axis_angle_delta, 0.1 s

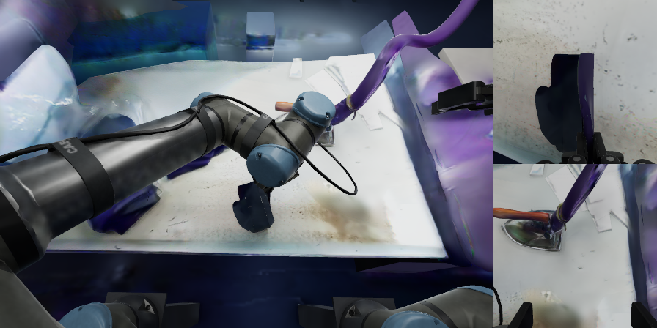R 375 -367 422, 48 0 -88, -1 -100 0, 88. L 349 -49 119, -7 20 -98, 30 -93 -21, 9. Camera 76 2 746, 49 2 -87, 2 -100 -1

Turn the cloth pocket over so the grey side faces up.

left position: 0.2 -0.5 -0.2; rotation: -0.32 -0.68 -0.66 0.1; gripper: 0.0
